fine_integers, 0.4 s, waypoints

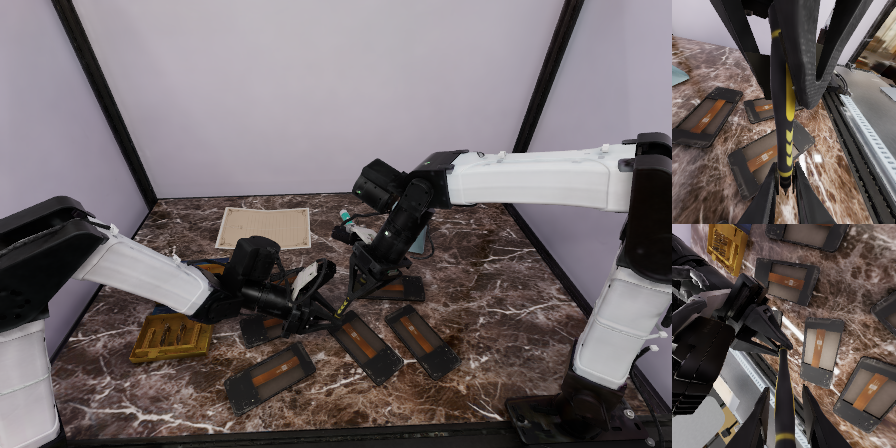R 197 -73 154, -16 49 -86, 50 -71 -50, 31. L 190 -27 89, -16 -90 -41, -97 7 22, 12. Camera -183 1 622, 77 -7 -63, -10 -99 -1
19720,-7315,15417,-24910,-7376,124,3100,18977,-2731,8888,15119,-14136,7353,1184

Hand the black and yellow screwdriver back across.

19930,-6850,15413,-24697,-7397,-19,2990,18967,-2719,8865,15129,-14135,7339,0
